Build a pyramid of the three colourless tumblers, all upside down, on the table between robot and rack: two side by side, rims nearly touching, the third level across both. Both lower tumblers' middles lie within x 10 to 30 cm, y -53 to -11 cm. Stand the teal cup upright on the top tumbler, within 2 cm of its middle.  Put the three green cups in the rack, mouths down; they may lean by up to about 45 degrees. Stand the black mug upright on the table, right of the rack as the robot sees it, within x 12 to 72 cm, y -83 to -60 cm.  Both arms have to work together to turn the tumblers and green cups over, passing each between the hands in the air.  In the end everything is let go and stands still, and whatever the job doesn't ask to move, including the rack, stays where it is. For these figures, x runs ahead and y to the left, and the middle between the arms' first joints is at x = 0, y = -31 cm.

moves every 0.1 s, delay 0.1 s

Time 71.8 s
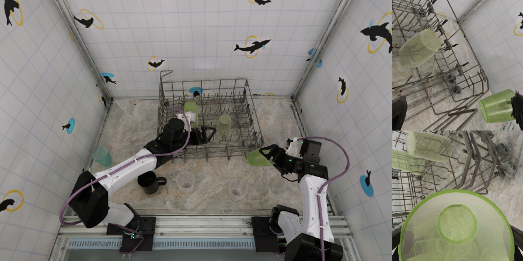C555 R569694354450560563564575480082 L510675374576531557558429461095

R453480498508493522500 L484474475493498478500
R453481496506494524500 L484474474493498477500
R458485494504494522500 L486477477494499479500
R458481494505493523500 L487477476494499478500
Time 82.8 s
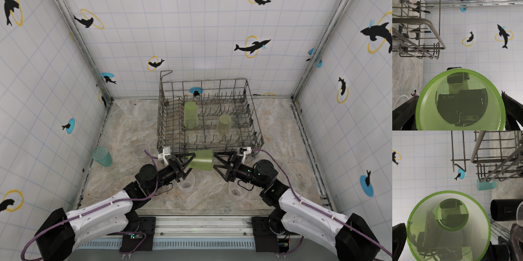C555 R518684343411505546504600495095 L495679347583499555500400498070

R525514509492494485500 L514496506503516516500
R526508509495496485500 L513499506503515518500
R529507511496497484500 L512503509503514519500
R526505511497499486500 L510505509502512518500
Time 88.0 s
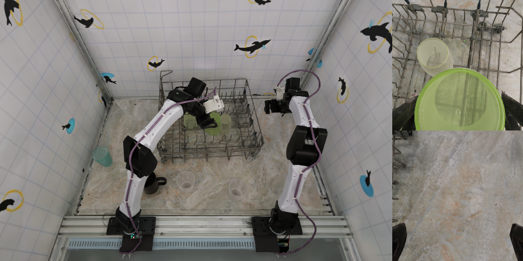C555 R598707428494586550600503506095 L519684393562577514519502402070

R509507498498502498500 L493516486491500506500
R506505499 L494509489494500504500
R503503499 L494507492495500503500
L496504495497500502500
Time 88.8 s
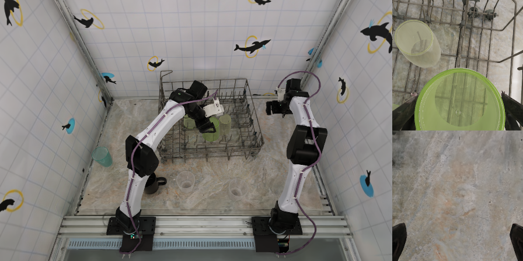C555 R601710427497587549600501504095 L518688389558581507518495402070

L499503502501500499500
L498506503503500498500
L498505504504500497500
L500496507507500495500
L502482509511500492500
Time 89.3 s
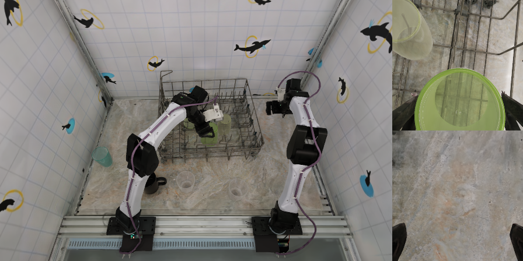C555 R601710427497587549600501504095 L517697387554584502519490402070

L503476509512500492500
L502475508511500492500
L503475509510500492500
L502478507509500493500
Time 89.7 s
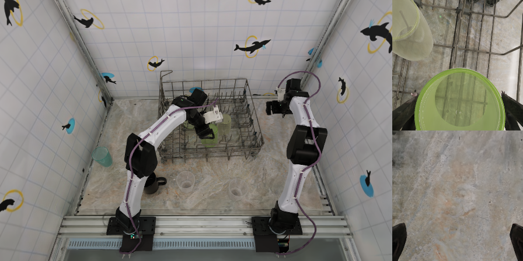C555 R601710427497587549600501504095 L517700388556583504518492402070

L501480506508500494500
L501480506508500494500
L501479506509500494500
L501479506509500493500
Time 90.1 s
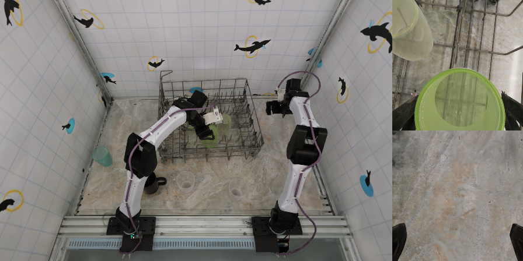C555 R601710427497587549600501504095 L517702388556583504518492402070

L501479506509500493500
L501478506509500493500
L502478506508500494500
L502479506508500494500
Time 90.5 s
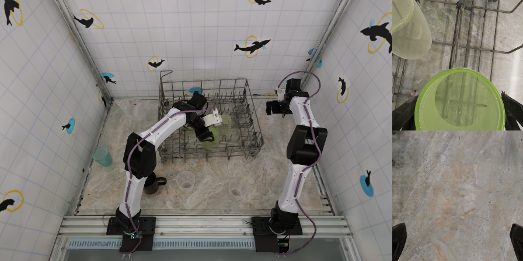C555 R601710427497587549600501504095 L517705388556583504518492402070

L502479506508500494500
L501482505508500494500
L501482505508500494500
L502479505508500494500
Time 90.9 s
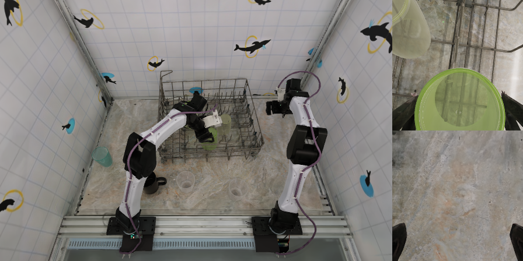C555 R601710427497587549600501504095 L517707387556583504518492402070

L502478506509500493500
L503478506509500493500
L502479505508500494500
L503479506508500494500
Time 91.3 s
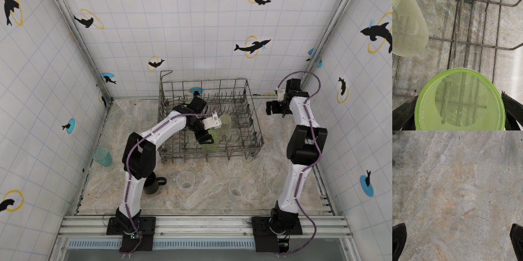C555 R601710427497587549600501504095 L517709387556583504518493402070

L503481505508500494500
L502482504508500494500
L502482505508500494500
L503480506508500494500
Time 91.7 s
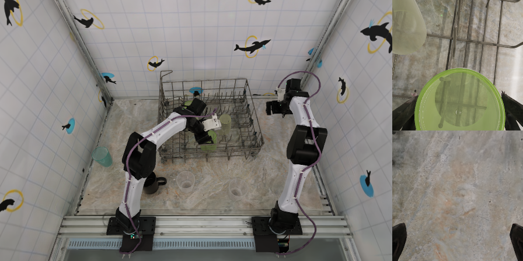C555 R601710427497587548600501504095 L516712387556583504518492402070

L503479506508500494500
L503481505508500494500
L502484504507500495500
L501485504506500495500
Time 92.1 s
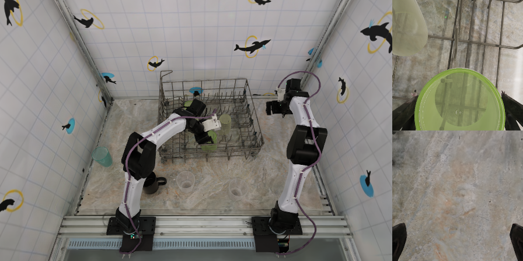C555 R601710427497587548600501504095 L517712387557582506518494402070

L501488504506500495500
L501491502505500496500
L500500500500500500500
L500500500
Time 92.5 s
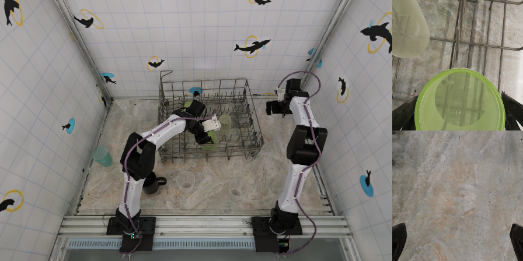C555 R601710427497587548600501504095 L517713387558581507518496402070

hold
hold
L500499500500500500526
L500499500500500500526
L500499501500500500514
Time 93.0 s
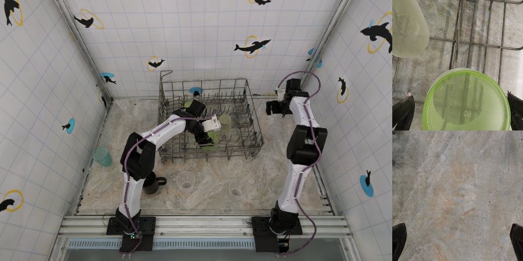C555 R601710427497587548600501504095 L517713387558581507518496402088

hold
hold
hold
R493492491498498501500 L492491495498500501500
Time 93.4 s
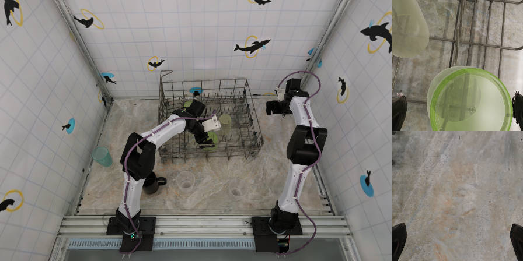C555 R601710427497587548600501504095 L517712387558581507518495402095

R486484481495496502500 L483483488495500503500
R474468473496493502500 L476471489496500503500
R464452469499490502500 L473458491499499502500
R456450471501487502500 L468449495503494500500
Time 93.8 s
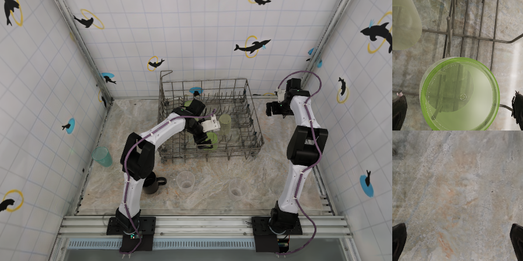C555 R599707423496590544600502505095 L514711385555584502518491402095

R453458473502485503500 L465443495505490499500
R455472475500485503500 L463441495507487500500
R469488481499489503500 L471458495504489500500
R468493480498489503500 L468468492502487501500
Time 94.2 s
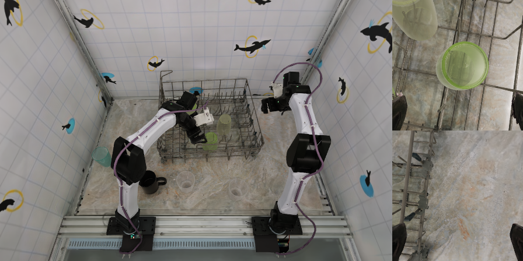C555 R587692416490588547599502517095 L506697385555583510524496403095

R464495477497488503500 L464473490501484502500
R457493473497487503500 L458469488501481502500
R464494477498489503500 L465472490502484501500
R464495476498488503500 L465473489502483500500
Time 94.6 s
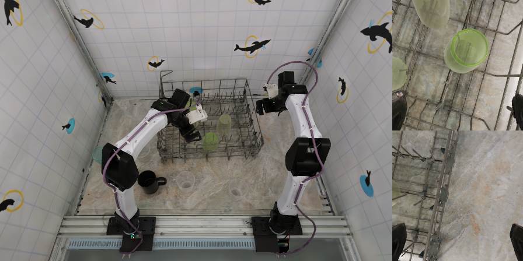C555 R579688412486588546597502526095 L498689383551584518536498407095

R463497475498488502500 L462478487500482501500
R458498472497487502500 L457478485499480501500
R453496470497486502500 L455475486501478501500
R454495469498486502500 L455475484501478501500
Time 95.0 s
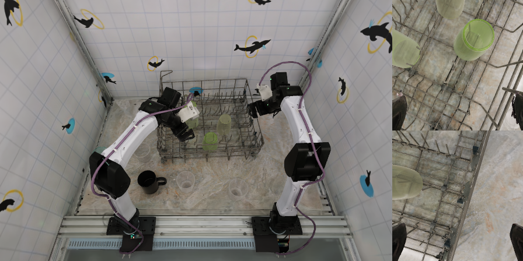C555 R569685406481588544594503535095 L490682381548584526549499413095

R456497469497486502500 L457478483501478501500
R456498469497486502500 L457483484500478500500
R456499469497486502500 L456487484500477500500
R457500469497487502500 L457489484500478500500
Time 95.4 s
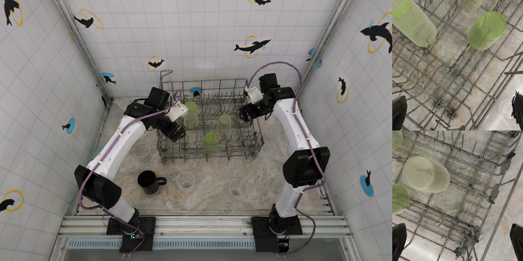C555 R556681399476587542589502546095 L479675377542584535564500423095

R457500468497487501500 L458490484501478500500
R457500469497487501500 L458492484501478499500
R458501469497488501500 L458494484501478499500
R460502469497489501500 L458497484501478499500
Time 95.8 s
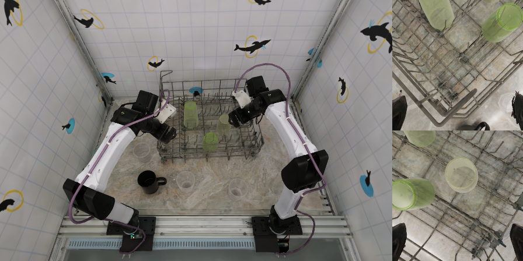C555 R542679392470587539581502558095 L468673374535584542577500436095

R461502469497489501500 L459500484502478499500
R462503469497490501500 L460502484501478499500
R462504469497490500500 L460505485502478499500
R461504469498490500500 L460506486502478499500
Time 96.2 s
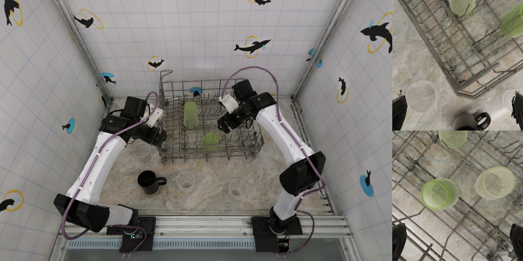C555 R529678384465587535573502569095 L458673370527584548588499452095

R462504470498491500500 L459509485502478498500
R463504471499491500500 L460509487503479498500
R464505473499491500500 L461511487503479498500
R463505474499491500500 L462512488504479499500
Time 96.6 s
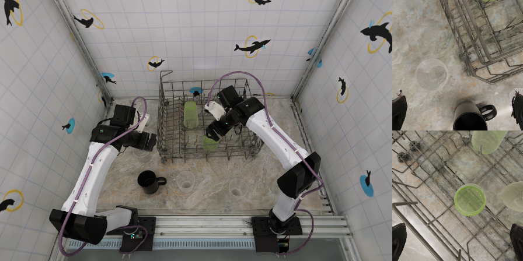C555 R516678375460587529563504578095 L446677365519585550595497469095

R475505484500495500500 L473506494505484499500
R474506485500495500500 L473506496506485499500
R470508486501494500500 L471507496506484499500
R461509482501492501500 L465512493506481500500
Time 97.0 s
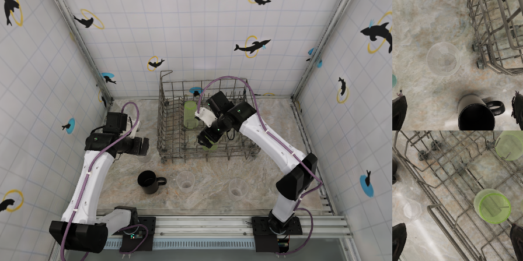C555 R508678368457587525556504583095 L437682362512586550599496484095

R468509488501494501500 L474506496506485500500
R467512491501494501500 L474506497507485500500
R465513491501494501500 L470508497507483500500
R457515485502492501500 L464513493506481501500
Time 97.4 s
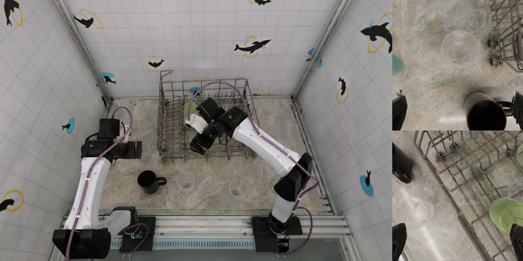C555 R499679362455587521548504588095 L430686359505586550600495498095

R465512490501494501500 L474507496506485501500
R466513490502494501500 L474506497507485502500
R464514490502494502500 L471508496507484502500
R458517484502491502500 L464512492506481502500
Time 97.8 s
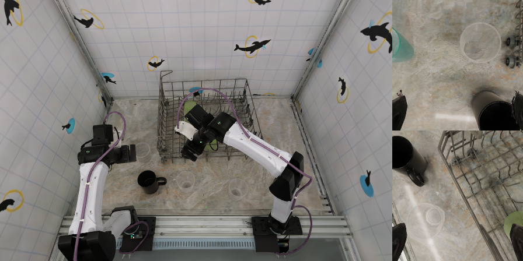C555 R490682356453587517540504592095 L422690356499587550599495512095

R465515488501493501500 L473506495506485502500
R465516490501493501500 L474505496506485502500
R464517489501493502500 L472506496506484503500
R458521484502491502500 L466510492505481503500
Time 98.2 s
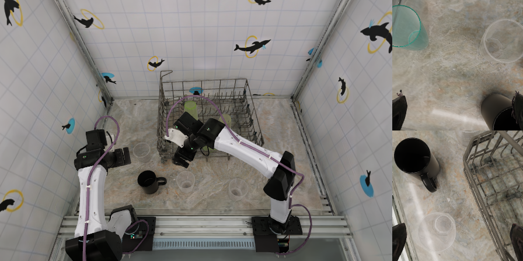C555 R481686351452587513532504595095 L414694353492587549596494526095

R466519486501492501500 L474506495505485503500
R466520487501492501500 L473505495506485503500
R464521488501492501500 L471505494506484504500
R459525484502490501500 L466509490505481503500
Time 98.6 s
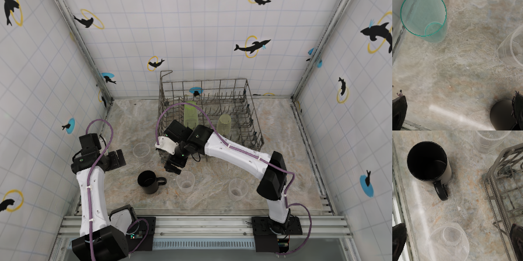C555 R473690346451587509525504597095 L406698350486588546592495539095

R458532481502488500500 L465510488505481503500
R463533483502489500500 L466509489504481504500
R467530487501490501500 L470509490504484504500
R471524491501492501500 L474507493504486504500
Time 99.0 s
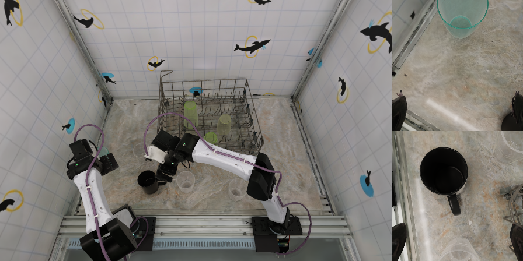C555 R463698341452588505516503599095 L397702346478588542584494555095

R477517493501493502500 L479506495504489504500
R481517493501494502500 L481506496503491504500
R484518493500494501500 L482507496503492504500
R485521493500494501500 L482508495502492503500
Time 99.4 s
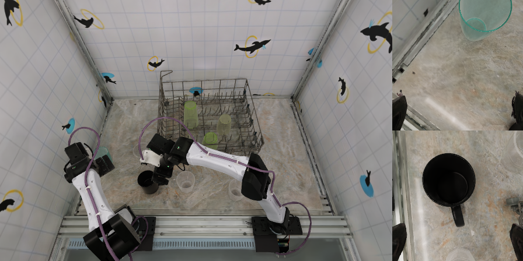C555 R459701340451587504512502599095 L393703343474588541579494562095

R486523493499494500500 L484507496502494503500
R486521493499495500500 L485506497502495504500
R487521492499495500500 L487506497502495504500
R487521492499495500500 L487507497502496504500
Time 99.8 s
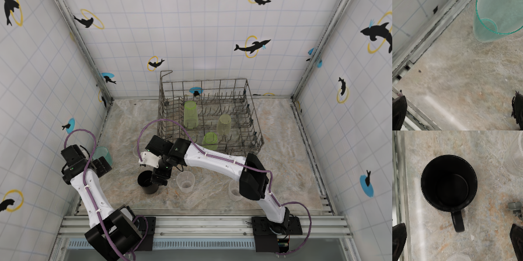C555 R457704340452588504510501600095 L389705342473588539575494566095

R487519492499495501500 L487506497502496504500
R488517493499495501500 L489505498502497504500
R490516493499496500500 L492503500502498504500
R491516492498496500500 L493502501502499504500
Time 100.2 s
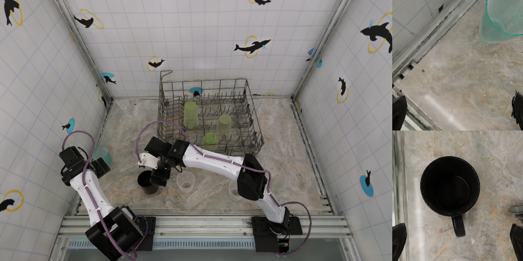C555 R456705339451587504508501600095 L387706341472588538573494568095

R492515492498496500500 L494502500502499504500
R492514493498496500500 L494502500502499504500
R492514493498496500500 L494501500502499503500
R493513493498497500500 L495497500502499503500
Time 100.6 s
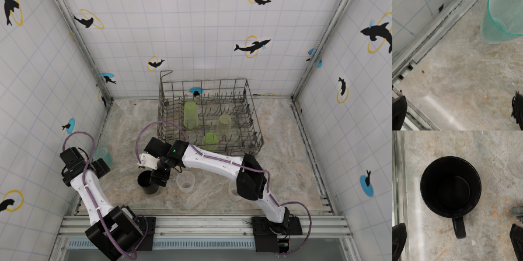C555 R455707339452587503507501600095 L387708341471588538573495568095

R495507495 L496496501502499503500
R498502497 L499497500
hold
hold
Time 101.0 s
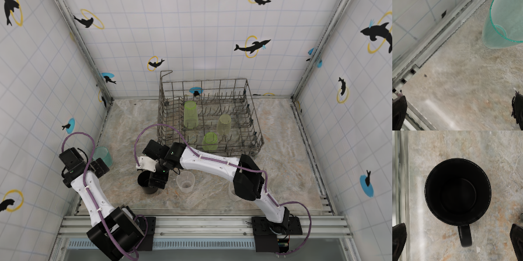C555 R453709338451587500505502600095 L386707341468586539572495569095

R502502500
R503502500
R503502500
R503502500
R502501500
hold
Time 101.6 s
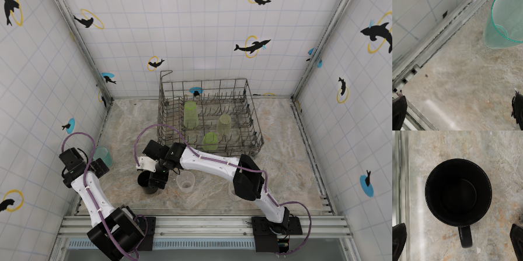C555 R453709337451587500505502600095 L386707341468586539572496569095

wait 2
R497508502502500502500
R492515504503500505500
R495525503502500504500
R495525502502500503500
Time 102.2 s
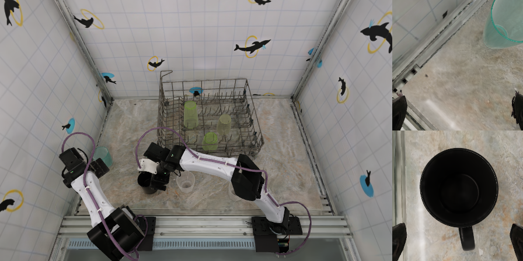C555 R454715337452588500505503600095 L386707341468586539572496569095

R494512503502500504500
R489510502502500503500
R485513502501500501500
R487513501
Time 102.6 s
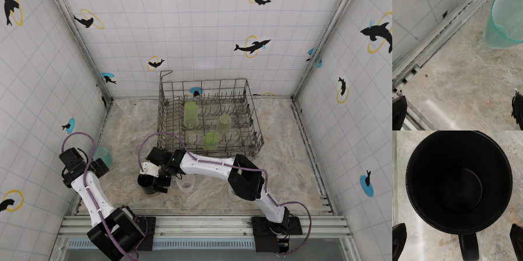C555 R454722337452588500505503600095 L386707341468586539572496569095

R483510501
R479499502
R476491503502501503500
R481492502
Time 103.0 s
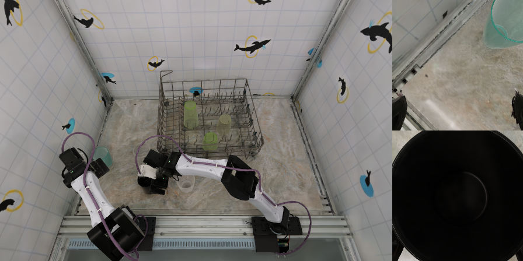C555 R450726337452588499504503600095 L386707341468586539572496569095

R488497501
R491500501
R492501502
R491500502
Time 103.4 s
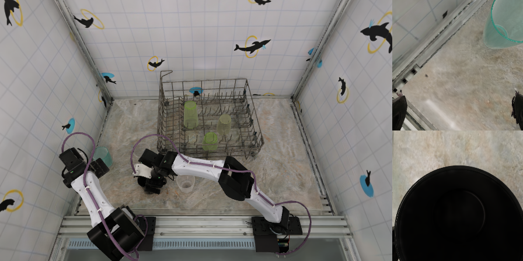C555 R445725337450587499502502600095 L386707341468586539572496569095

R492499502
R495499501
hold
hold
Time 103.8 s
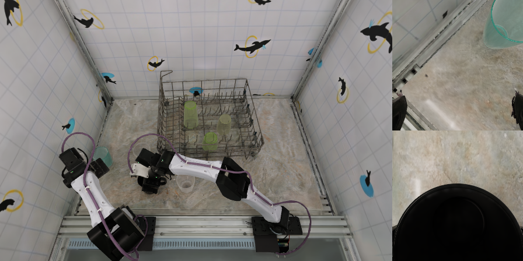C555 R443724338451587499502502600095 L386707341468586539572496569095

hold
hold
hold
hold
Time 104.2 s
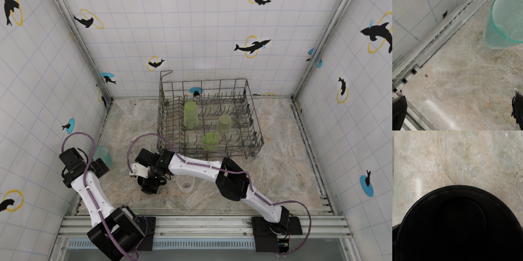C555 R443724337451587499503503600095 L386707341468586539572496569095

R501501502
R501501502
hold
hold
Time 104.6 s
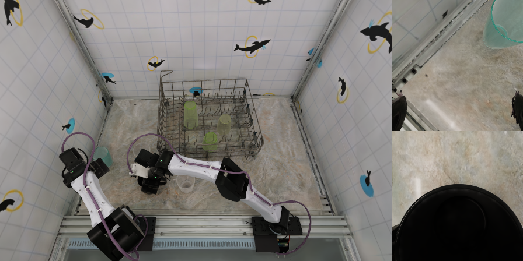C555 R443724337452588500505503600095 L386707341468586539572496569095

hold
hold
R500500500500500501495
R500500500500500501495
R500500500500499501490
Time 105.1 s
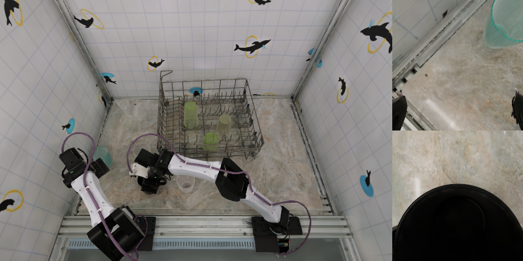C555 R443724338452588500505503600092 L386707341468586539572496569095

R500500500500500501490
R500500500500500501490
R500500500500500501490
R500499500500499501490
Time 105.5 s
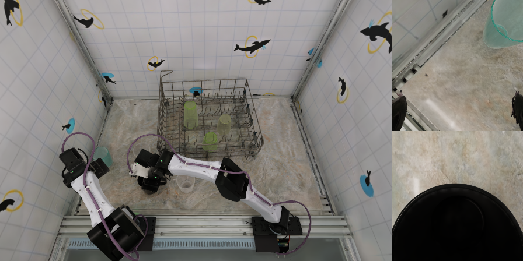C555 R443725338452588501505502600079 L386707341468586539572496569095

R500499499500499501490
R500499499500499501495
R500499499500499501495
R508490497499500496495 L511501498499504499500
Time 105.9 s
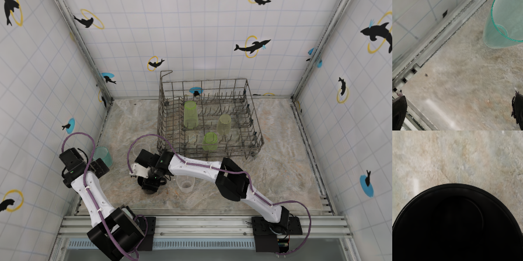C555 R443725338452588501505502600079 L386707341468586539572496569095

R516482496498500492505 L522502496498507498500
R518467497498503492500 L530502497498511498500
R516453500500506495500 L532502498499513498500
R510444505502508500500 L530502499499514498500
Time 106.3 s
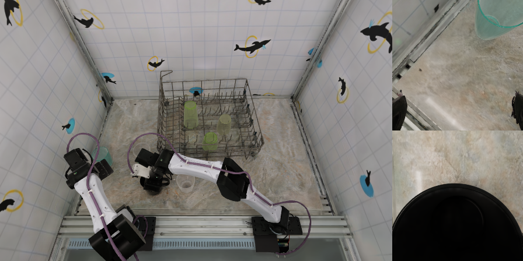C555 R447722336458591499506504600079 L392707340471587540576496564095

R512440507503511503500 L528503499499514498500
R515434508504512505500 L528502500499515499500
R518426509505514507500 L528502501499516499500
R512429509505511508500 L521501501499513498500
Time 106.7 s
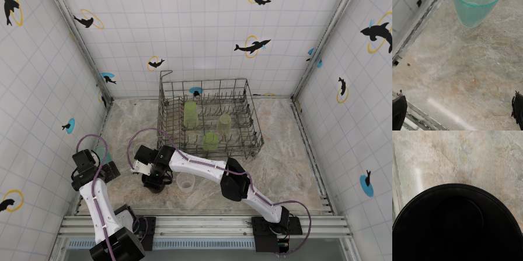C555 R450716337462593502514504599079 L399707340476587542583496555095

R508438508505508509500 L514501501499509498500
R514443510505510508500 L516501501499510498500
R523441512504513508500 L523500502500514499500
R532435513504515508500 L527499501500517499500
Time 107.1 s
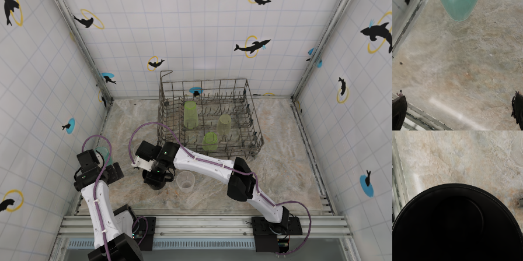C555 R453707337460592506521503598079 L404708339479588543587497549095

R525440511505512508500 L521499500500513499500
R529444515505513508500 L521500500500513498500
R535452516504515506500 L524500500500514498500
R542456517503517505500 L528499500500516498500
